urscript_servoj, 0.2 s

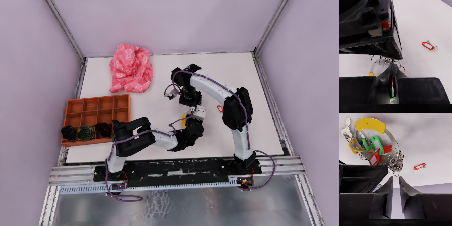R joints 39 120 107 -85 4 -31, 285 -117 110, -7 -15 -99, 94 -35 -2, 14. L joints -73 113 54 44 -52 -11, 260 -106 95, 93 -33 -17, -34 -94 -3, 2. Camera -177 47 947, 47 -2 -89, -5 -100 0
servoj([0.6720, 2.1010, 1.8621, -1.4844, 0.0735, -0.5341]) # right
rq_move(214) # right
servoj([-1.2745, 1.9796, 0.9429, 0.7650, -0.9121, -0.1853]) # left
rq_move(250) # left

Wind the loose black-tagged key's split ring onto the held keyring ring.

servoj([0.6712, 2.0992, 1.8663, -1.4899, 0.0792, -0.5341]) # right
rq_move(215) # right
servoj([-1.2729, 1.9769, 0.9446, 0.7873, -0.9225, -0.1751]) # left
rq_move(255) # left
